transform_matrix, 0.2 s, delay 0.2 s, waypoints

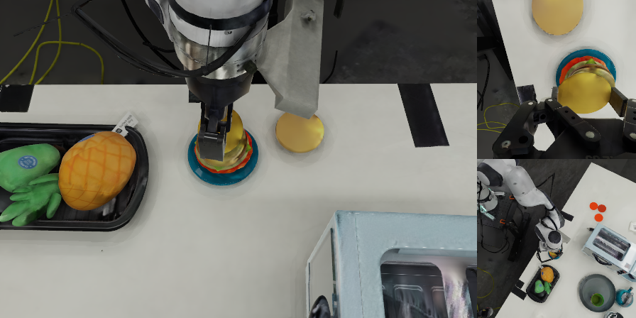R 574 -216 58, -3 -2 -100, 93 -36 -2, 70. Camera 873 -268 564, -44 12 -89, 24 97 1
matrix: 0.359 0.933 -0.032 0.574 0.933 -0.360 -0.022 -0.216 -0.032 -0.022 -0.999 0.058; gripper: 0.070

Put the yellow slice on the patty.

matrix: 0.345 0.938 -0.005 0.584 0.938 -0.345 0.001 -0.215 0.000 -0.005 -1.000 0.055; gripper: 0.060
